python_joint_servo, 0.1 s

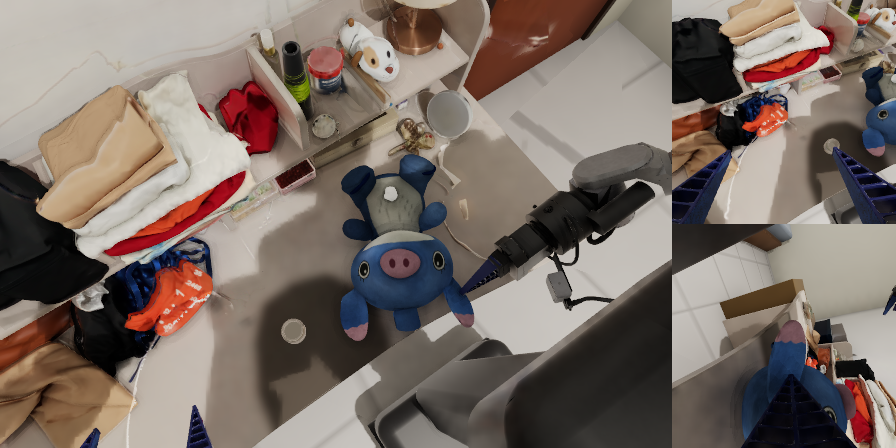R joints -21 -64 69 -104 21 -37 -123, 162 -35 107, -9 96 -27, 23 28 93, 0. L joints 66 50 70 -129 126 52 137, 242 426 344, 76 -28 -58, -36 -93 -2, 103. Camera 172 228 854, 27 -18 -94, -55 -83 0
right.servo_j([-0.369, -1.124, 1.196, -1.820, 0.367, -0.646, -2.140])
right.gripper.move(0.000)
left.servo_j([1.153, 0.867, 1.228, -2.259, 2.191, 0.907, 2.387])
left.gripper.move(0.103)

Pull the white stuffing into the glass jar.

right.servo_j([-0.368, -1.143, 1.192, -1.837, 0.363, -0.647, -2.135])
